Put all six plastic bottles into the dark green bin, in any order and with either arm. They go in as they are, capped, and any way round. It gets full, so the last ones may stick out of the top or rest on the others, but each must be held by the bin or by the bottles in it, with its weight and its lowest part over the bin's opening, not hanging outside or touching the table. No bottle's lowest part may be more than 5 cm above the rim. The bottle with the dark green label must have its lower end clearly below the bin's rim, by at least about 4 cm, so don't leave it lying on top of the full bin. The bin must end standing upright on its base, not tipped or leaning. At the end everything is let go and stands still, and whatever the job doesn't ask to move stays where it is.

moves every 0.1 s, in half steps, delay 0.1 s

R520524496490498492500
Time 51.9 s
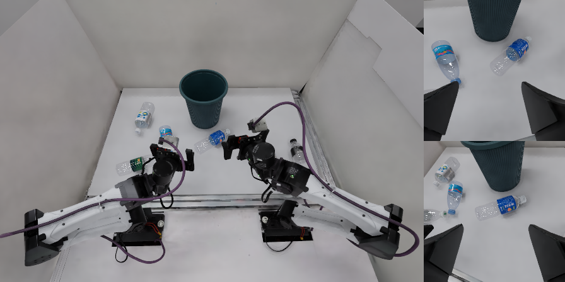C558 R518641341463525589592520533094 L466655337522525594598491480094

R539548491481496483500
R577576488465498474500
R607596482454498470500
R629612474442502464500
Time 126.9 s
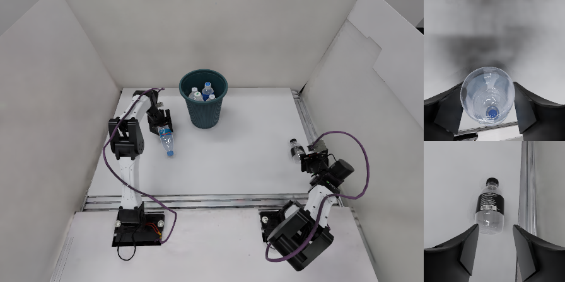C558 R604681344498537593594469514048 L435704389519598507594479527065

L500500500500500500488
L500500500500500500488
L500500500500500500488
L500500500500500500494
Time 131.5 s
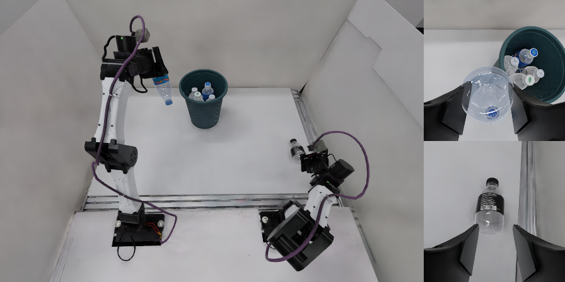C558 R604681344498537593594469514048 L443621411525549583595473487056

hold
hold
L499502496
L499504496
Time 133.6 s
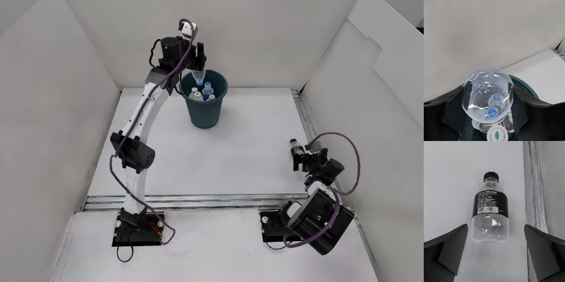C558 R607692349502537593596474508081 L485612425546512588589498454056

R502528510 L536578520497504505500
R500528510 L535582516497504505500
R500526510 L525582514
R499526508 L512560512506502499500
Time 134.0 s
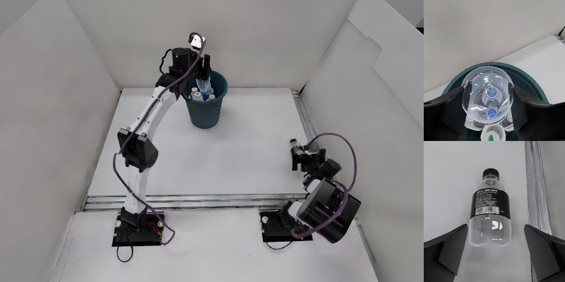C558 R607696351502537593596474508081 L490628427547521586588498452056

R497524507502502500500 L502544512511500496500
R497522505 L499526506517500495500
R494520503500500502500 L496506501519500492500
R494520499 L495494495521500492500
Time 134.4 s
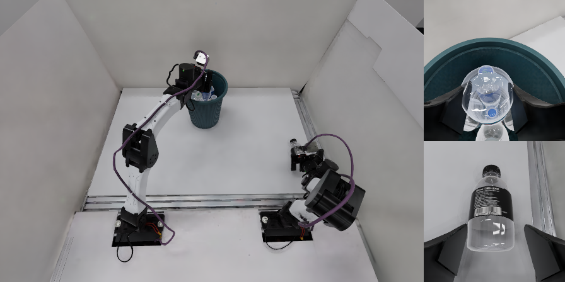C558 R608699352503537593596474508081 L491648428547527584588498452056

R493514497 L493482493519500492500
R493508497 L493486493515500495500
R491508496 L495478495513500495500
R491508496 L495476495509500496500
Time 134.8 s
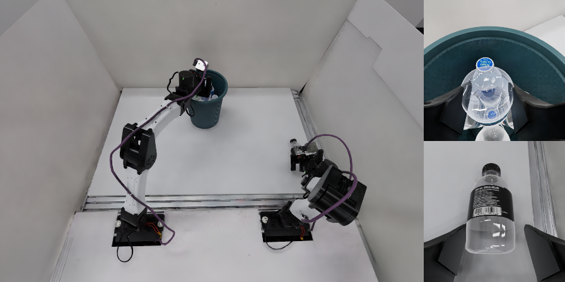C558 R608700352503537593596474508081 L491652427547523585588498452056

R491510494 L497476494507500497500
R491510494 L495476495508500499500
R493508497 L497476494508500499500
R496504499 L495478495506500499500
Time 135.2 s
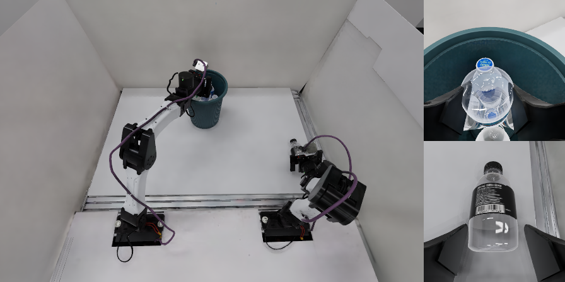C558 R607701352502537593597475508081 L491652427547522585588498452056

L497478496
L497478496
L500480498
L498482498
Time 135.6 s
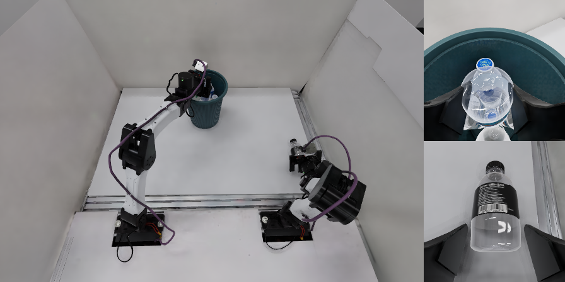C558 R607702352502537593597475508081 L490651427547521585588499452056

L498484498
L500490500
L500494500
hold
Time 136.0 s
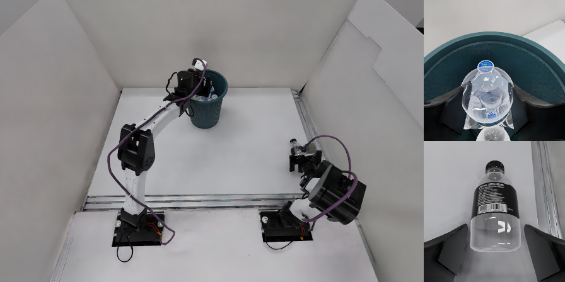C558 R607702352502537593597475508081 L490649426548520586587499452056

hold
hold
R500498500500500500494 L502500502500500498529
R500500500500500500494 L500500502500500498529
R500500500500500500488 L500500502500500498522
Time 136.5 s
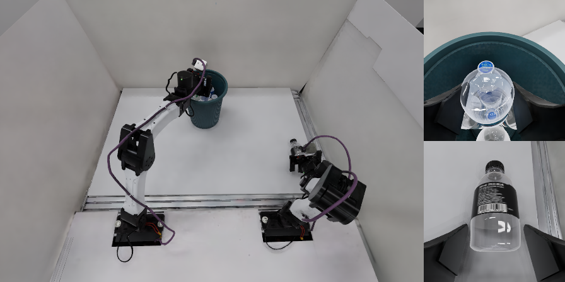C558 R607702352502537593597475508078 L490649426548520586587499452073

R500498500500500500488
R500500500500500500488
R500500500500500500488
R500500500500500500488
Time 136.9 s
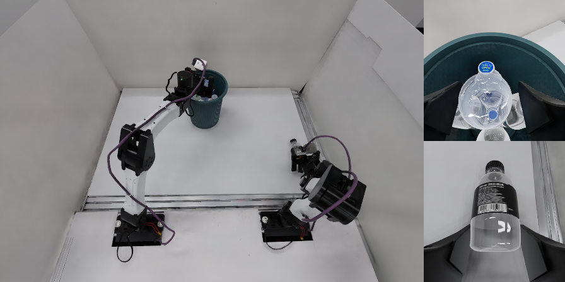C558 R607702352502537593597475508060 L490649426548520586587499452084

R500500500500500500488
R500500500500500500488
R500500500500500500488
R500498500500500500488
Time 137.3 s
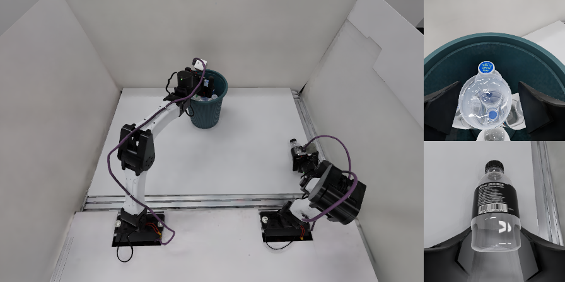C558 R607702352502537593597475508052 L490649426548520586588499452084

R500500500500500500494
R500500500500500500494
R500500500500500500494
R500500500500500500504
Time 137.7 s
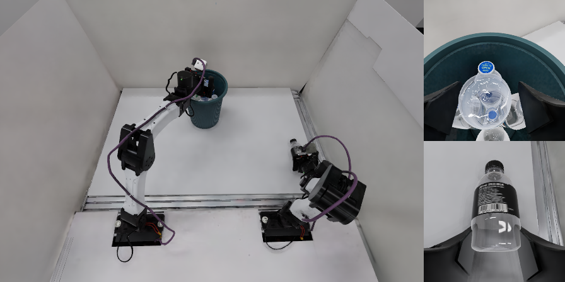C558 R607702352502537593597475508052 L490649426548520586588499452084

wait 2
R498496498494502503500 L497494496
R493492497489502508500 L495484493499500504500
R483474515484500513500 L492468491501498506500
R476456535483500515500 L490454488501498508500
R454434570479498516500 L485438483504498509500
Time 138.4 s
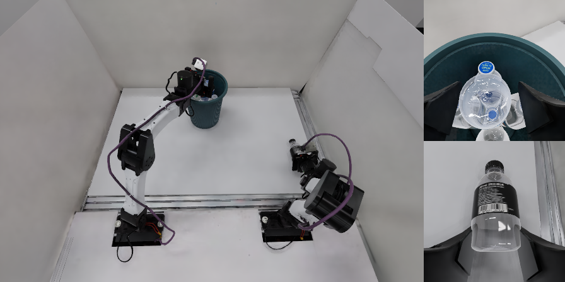C558 R605699353501540592597478509052 L490648426548520586588499452084

R434424583471498520500 L481430475505496513500
R418420593467500518500 L474428458504496511500
R417418589466504516500 L469432445502496510500
R415426581464510515500 L461442424497496507500
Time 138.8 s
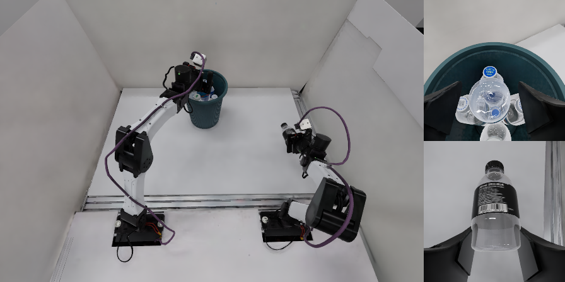C558 R593683369491545589597483518052 L488639424546518587588502453084

R415438577461514511500 L457464408493496507500
R410436574465518507500 L452488397487496508500
R408430572470518504500 L452500393485494507500
R404426565476520500500 L454508395487494506500
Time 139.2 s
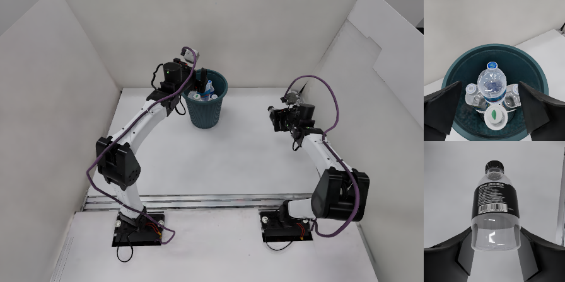C558 R575667385487555583597489522052 L481627411545517588589502454084

R404422563480522500500 L457512398487494505500
R399420557487520498500 L462514405487496505500
R395418556493520497500 L464518413486496503500
R395418546500518500500 L467524423486496503500
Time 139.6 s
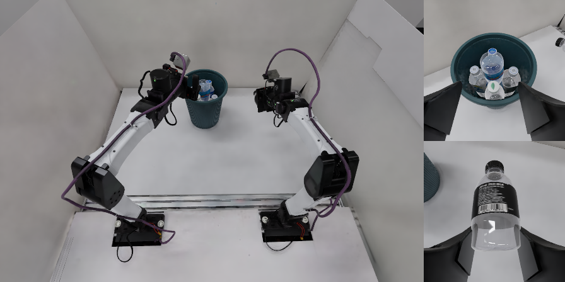C558 R552650399490558581598491519052 L474621394543517589590502456084

R396414542506516501500 L470532428486496503500
R410420529511510504500 L476534437488496502500
R420426521516508507500 L480536445489496504500
R435444512514504508500 L483536454489498504500
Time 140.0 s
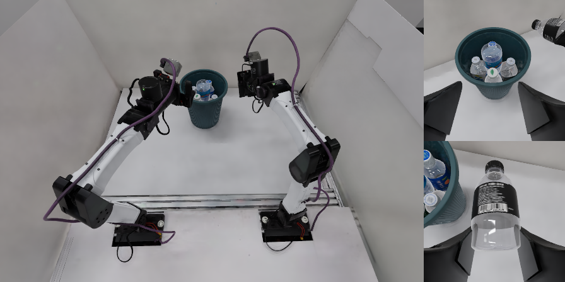C558 R533636405488552585598493518052 L470619384542516589590500457084

R441456511514502508500 L485536462489498504500
R455474510509500506500 L488540470487498505500
R465486509507500505500 L492542477487498505500
R484490511507502503500 L495544485487498506500
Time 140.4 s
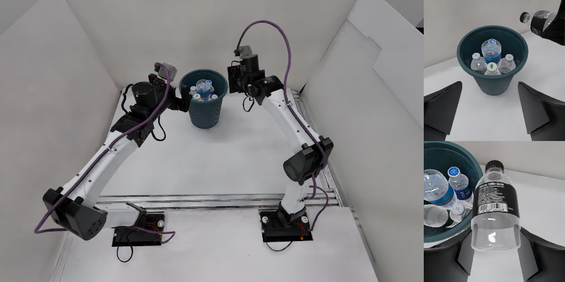C558 R524632405485548586598495520052 L468617380542514590591499458084

R492486514507504503500 L498546490487498506500
R499486514507504503500 L501546494487498506500
R501486516507504503500 L499544496487498506500
R501486516506504501500 L499544496487498506500
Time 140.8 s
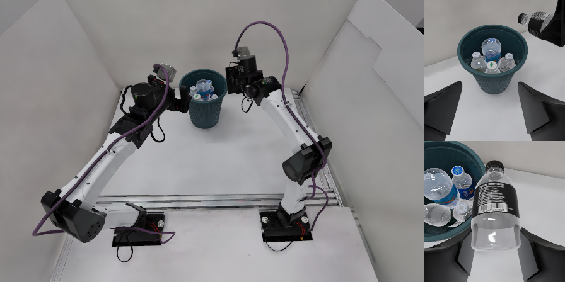C558 R523632405484548586598496520052 L468618379542515590591499458084

R499486514508504501500 L499544496487500506500
R501486514506504501500 L499540496489500506500
R500488510506502501500 L500528498493500503500
R499490506 L500512500
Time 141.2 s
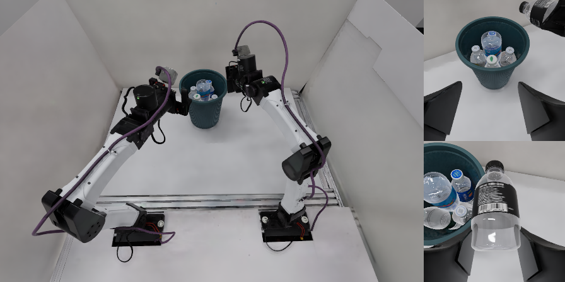C558 R523631406485547587598495519052 L467623378541520589591499458084

R500494502
hold
hold
hold
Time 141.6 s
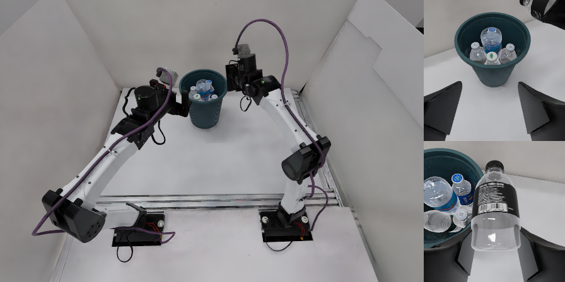C558 R523630407485545588598496519052 L467623378541521589591499458084

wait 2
R476498502498486500507
R452492507498474502500
R424486516501456506500
R406492520501444506500
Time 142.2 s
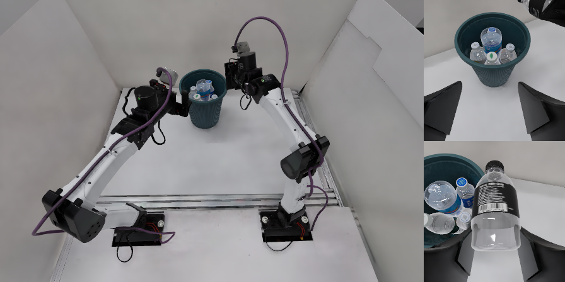C558 R520628408481543588597497522052 L467623378541521589591499458084

R410522517500442502500
R422544517500444502500
R449562508498458500500
R469568506500472500500
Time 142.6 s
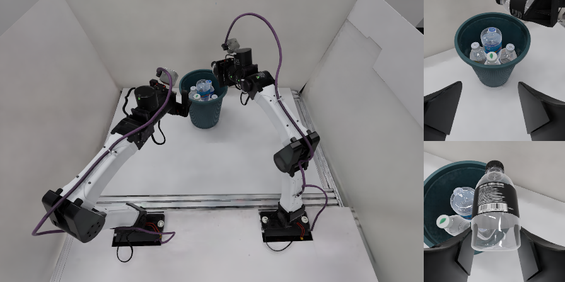C558 R509629412461541582590499543052 L467623378541521589591499458084

R484564501498482498500
R495544497498488498500
R499502496504492501500
R504486497507494503500
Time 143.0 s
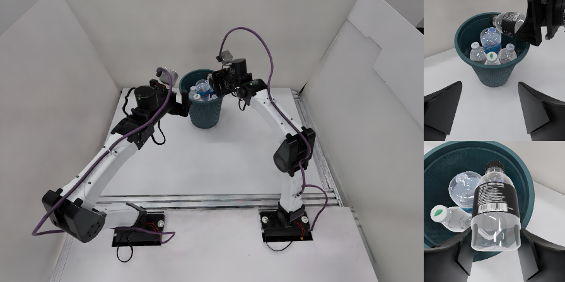C558 R505641413455545578587500550052 L467623378541521589591499458084

R505486495504494501500
R507484493504494501500
R506482491502494502500
R506484491502494502500
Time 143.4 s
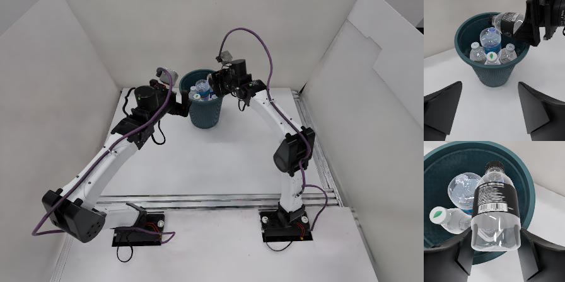C558 R505642413455544578586500550052 L467623378541521589591499458084

R506482491
R509484492
R507484495
R504490497
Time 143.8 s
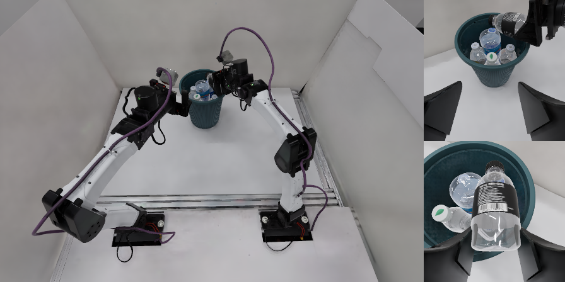C558 R505641412453543577585500552052 L467623378541521589591499458084

hold
R498506500
R498506502
R500506502
R500506500
R500506502
R498506500
R500506502
R500506502
R500506500
R500504500500500500526
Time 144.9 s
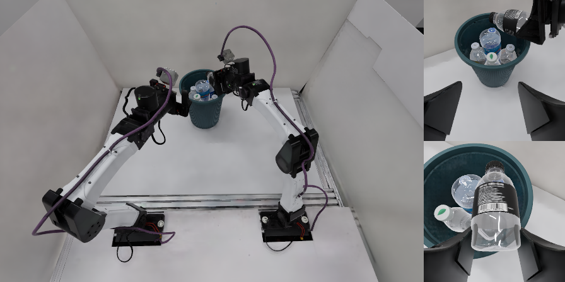C558 R506639412452542577585500553052 L467623378541521589591499458084

R500504500500500500526
R500504500500500500519
R500504500
R500506500
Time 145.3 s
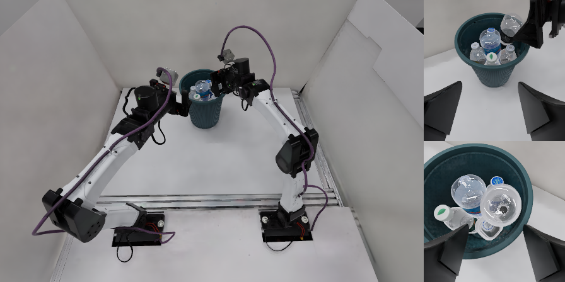C558 R506639412452542577585500553077 L467623378541521589591499458084

R500504502
R498500502
R498494502
R498494502
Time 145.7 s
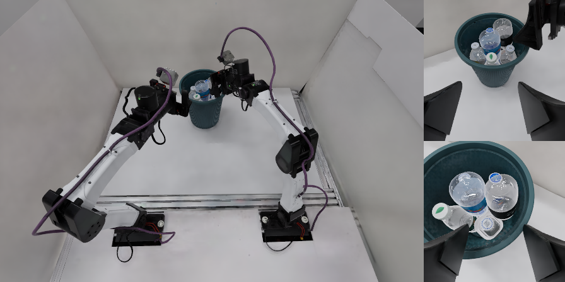C558 R506640412452543577585500553077 L467623378541521589591499458084

R498494502
R500496500
hold
hold
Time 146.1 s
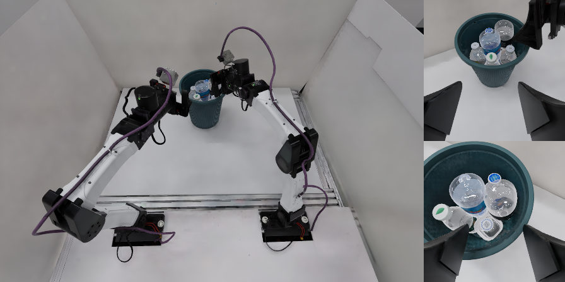C558 R506640412452542577585500553077 L467623378541521589591499458084

R504480491498502500500
R507462484
R513432463504502501500
R516408442509502506500
R518412411516502509500
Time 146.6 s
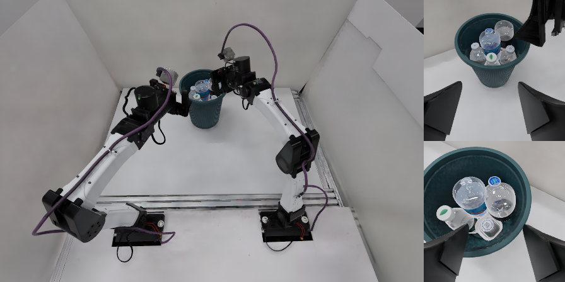C558 R506636411452541578585500553077 L467623378541520589591499458084

R520418387521502512500
R517442383521502514500
R505452395524500518500
R501470418521502516500
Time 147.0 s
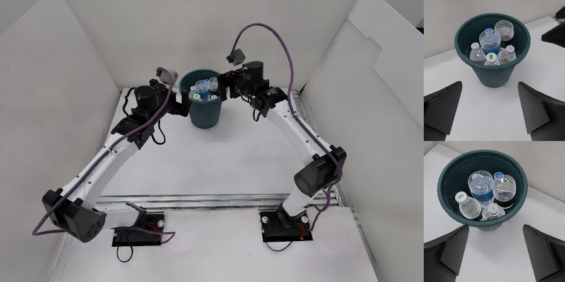C558 R511625393450533581585498553077 L467623378541520589591499458084

R502486435517502515500
R499494453512502512500
R497498464508502509500
R494496481503502507500
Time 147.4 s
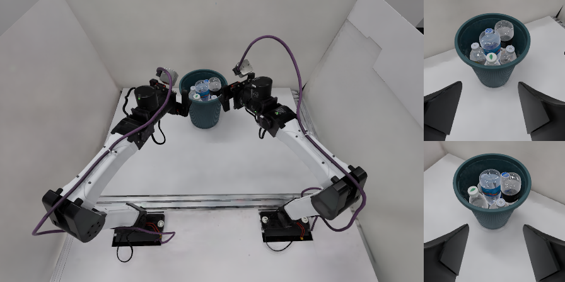C558 R513624382448523582585498553077 L467623378541520589591499458084

R492498489501502506500
R493502495
R493508497
R493508495
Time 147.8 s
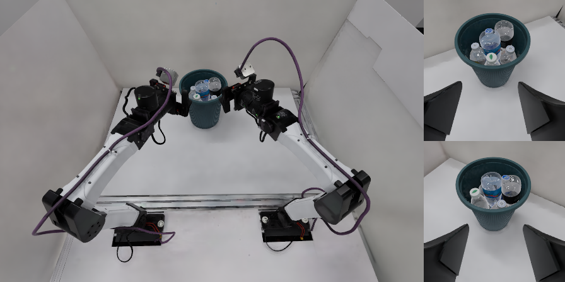C558 R513623381448521583585498553077 L467623378541520589591499458084

R493506495
R493504495
R497502496
hold
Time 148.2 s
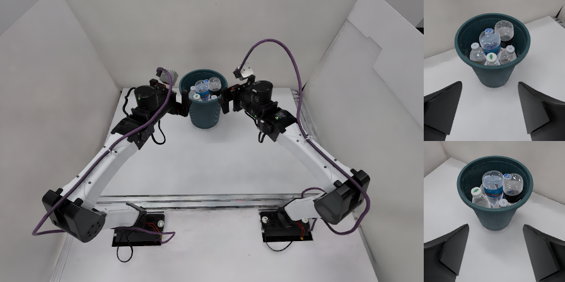C558 R512623380448521583585500553077 L467623378541520589591499458084

hold
hold
hold
hold
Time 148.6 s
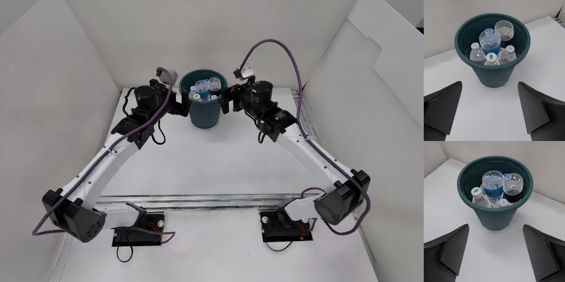C558 R512623380449521583585500552077 L467623378541520589591499458084

hold
hold
hold
hold
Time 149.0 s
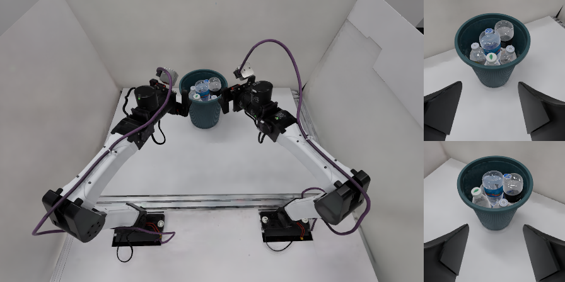C558 R512623380449521583585500552077 L467623378541520589591499458084

hold
hold
hold
hold
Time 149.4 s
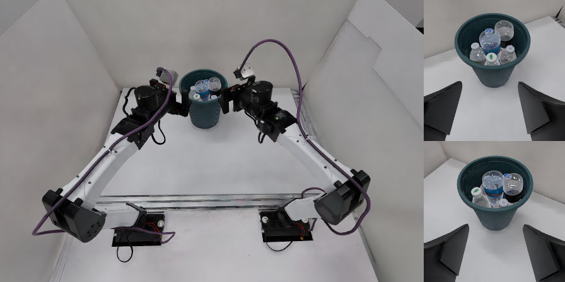C558 R512623380449521583585500552077 L467623378541520589591499458084

hold
